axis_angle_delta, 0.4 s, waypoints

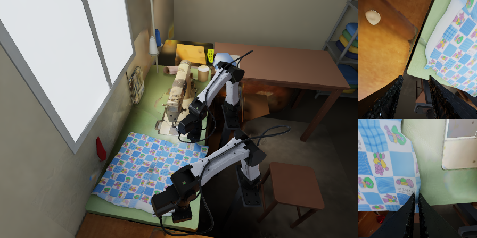R 249 -14 46, 3 0 -100, -25 -97 -1, 9. L 335 400 143, 7 -1 -100, 20 -98 2, 53. Camera 337 680 964, -1 -68 -73, -100 1 0

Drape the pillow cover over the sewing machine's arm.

right position: -2.2 -0.2 -1.7; rotation: 0.18 0.97 -0.16 3.7; gripper: 0.0
left position: -1.2 0.1 -1.8; rotation: 0.14 0.62 0.77 3.9; gripper: 5.4
